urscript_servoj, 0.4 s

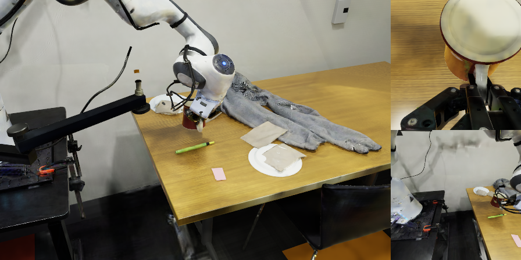R joints -1 51 -8 -91 47 125 50, 660 14 95, -2 51 -86, 100 -1 -3, 13. Camera 281 -1011 779, 28 79 -55, 95 -33 1
servoj([-0.0118, 0.8837, -0.1442, -1.5839, 0.8212, 2.1895, 0.8754])
rq_move(217)

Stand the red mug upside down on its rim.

servoj([-0.0525, 0.9870, -0.0712, -1.4907, 0.8761, 2.1486, 0.7979])
rq_move(254)
